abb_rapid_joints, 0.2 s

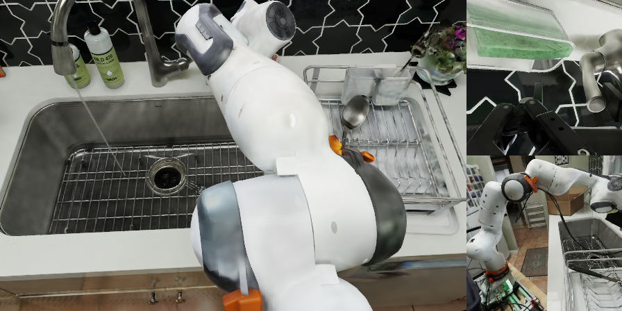R joints -45 31 6 -89 46 154 -52, 660 -511 127, 70 -13 -71, 35 92 19, 64. Camera 129 -10 764, 36 -40 -84, -75 -66 -1
MoveAbsJ [-45.3,30.6,6.2,-89.0,46.2,153.9,-52.1], vmax, fine, tool0;
g_MoveTo 64.3;

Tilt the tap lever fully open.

MoveAbsJ [-45.4,32.3,6.2,-86.6,46.2,153.4,-52.3], vmax, fine, tool0;
